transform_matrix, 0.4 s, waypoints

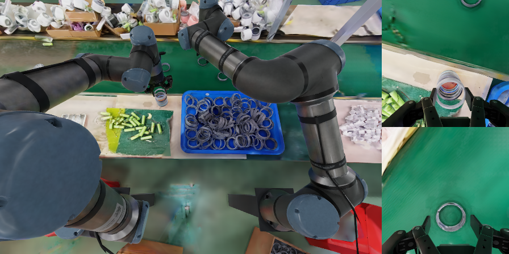R 787 -61 20, 0 1 -100, -71 -70 0, 75. L 507 159 86, 0 1 -100, 26 -97 0, 57. Camera 67 8 756, 37 0 -93, 0 -100 0
right matrix: 0.702 -0.712 0.001 0.787 -0.712 -0.702 0.005 -0.061 -0.003 -0.004 -1.000 0.020; gripper: 0.075
left matrix: 0.966 0.258 0.003 0.507 0.258 -0.966 0.006 0.159 0.004 -0.005 -1.000 0.086; gripper: 0.057

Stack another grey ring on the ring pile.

right matrix: 0.702 -0.712 0.002 0.786 -0.712 -0.702 0.005 -0.062 -0.002 -0.005 -1.000 0.007; gripper: 0.076
left matrix: 0.966 0.258 0.000 0.506 0.258 -0.966 0.006 0.159 0.001 -0.006 -1.000 0.073; gripper: 0.016
